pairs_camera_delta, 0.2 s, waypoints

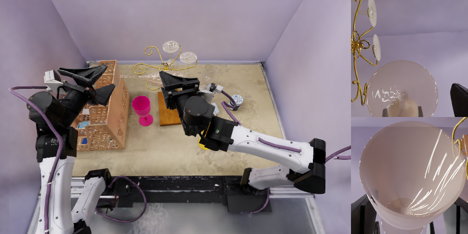R -33 -117 575, -27 -84 46, -1 49 87, 54. L -221 -125 565, 36 -83 43, 5 -44 -90, 87. Camera 859, 0 -48 -88

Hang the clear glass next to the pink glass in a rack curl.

R: position x=+0 y=+0 z=+0 grip=-14 | L: position x=-1 y=-3 z=-2 rotation rx=+1.5 ry=-0.7 rz=+0.4
